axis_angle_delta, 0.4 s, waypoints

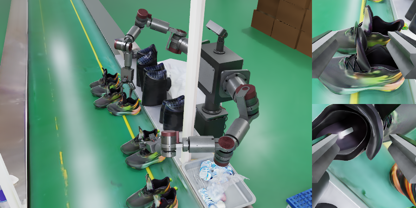R 458 -331 132, 16 13 -98, 72 -69 3, 59. L 492 247 196, -1 -87 -50, -100 -2 6, 59. Camera 874 1405 1267, -29 -77 -56, -94 35 0

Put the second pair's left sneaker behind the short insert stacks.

right position: 0.0 0.0 -0.1; gripper: 1.7
left position: 0.0 0.0 0.0; gripper: 6.0
